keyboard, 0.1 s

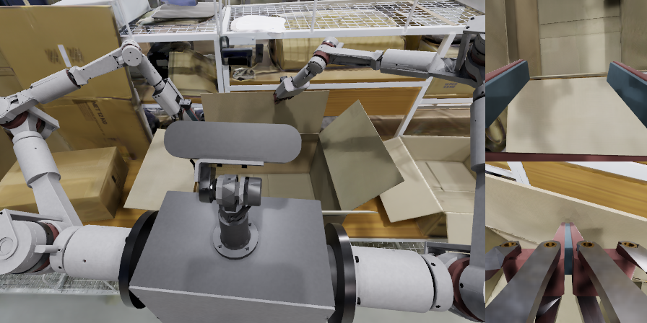R 119 525 871, -23 73 65, 95 1 32, 0. L -190 539 714, 38 92 6, -9 10 -99, 77. Base. Head 0 47. Camera 981, -2 70 71, 100 3 0

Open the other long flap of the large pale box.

R> d1 w7
